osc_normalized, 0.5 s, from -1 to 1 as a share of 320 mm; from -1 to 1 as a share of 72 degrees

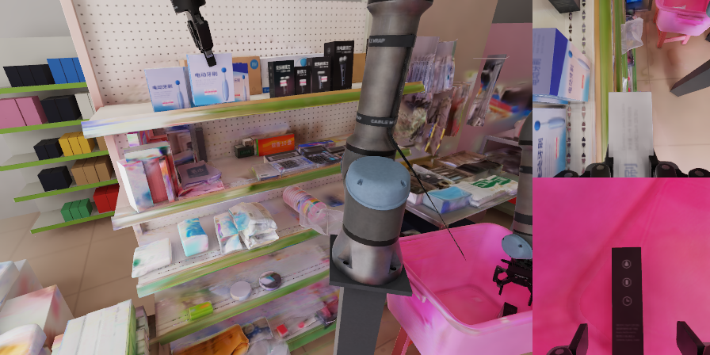R 363 -301 -719, -26 7 -96, 50 86 -7, 77. L 181 705 135, 22 -16 -96, -81 -58 -9, 28. Camera -504 397 146, 88 22 -43, 23 -97 -5

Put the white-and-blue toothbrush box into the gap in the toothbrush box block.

[0.001, 0.000, 0.000, 0.000, 0.000, 0.000, -0.75, 0.020, 0.016, -0.006, 0.000, 0.002, -0.002, 1.00]
